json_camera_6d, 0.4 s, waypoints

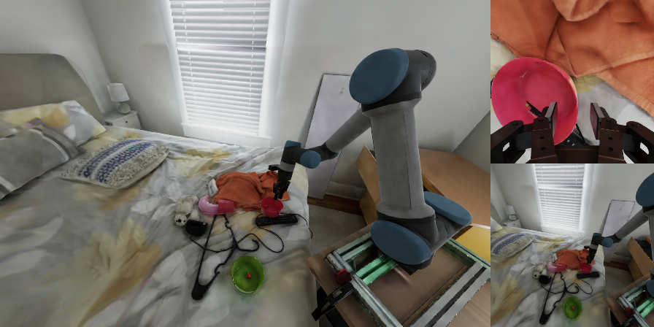R 179 178 896, -20 95 24, 68 -4 73, 36. Camera 696, 3 -82 -57
{"arm": {"position": [0.179, 0.178, 0.896], "rotation": [-0.704, -0.311, 0.638, 0.680, -0.039, 0.732], "gripper": 0.036}}

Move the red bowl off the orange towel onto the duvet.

{"arm": {"position": [0.174, 0.205, 0.904], "rotation": [-0.710, -0.299, 0.638, 0.675, -0.032, 0.737], "gripper": 0.036}}
